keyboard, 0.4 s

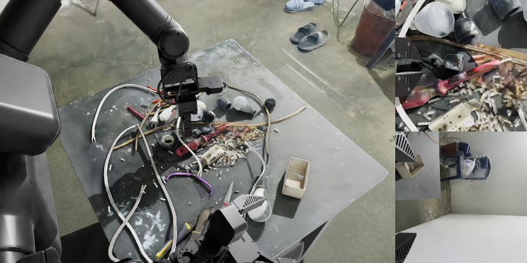R 188 665 303, 80 29 52, 54 2 -84, 108. L -28 876 698, 0 100 0, 20 0 -98, 18. Camera 897, 1 78 63, 100 -1 0

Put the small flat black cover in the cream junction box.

L> f5 w1
